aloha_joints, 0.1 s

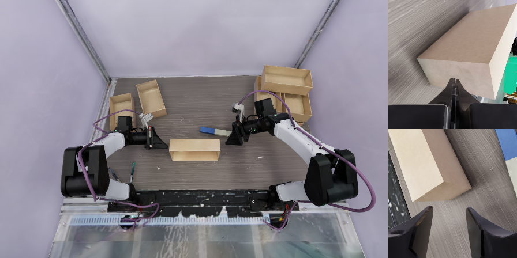R joints 12 80 51 -34 -52 -24, 245 -122 127, 10 83 -54, 80 -39 -46, 45. L joints 4 85 36 -18 63 -2, 239 166 83, 23 -88 -41, -30 -46 83, 0. Camera -113 16 856, 49 2 -87, 0 -100 -3
[0.061, 1.488, 0.630, -0.309, 1.107, -0.027, 0.00, 0.206, 1.404, 0.896, -0.589, -0.910, -0.425, 0.51]

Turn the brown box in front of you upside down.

[0.063, 1.501, 0.606, -0.278, 1.071, -0.049, 0.00, 0.143, 1.436, 0.690, -0.165, -0.994, 0.176, 0.28]
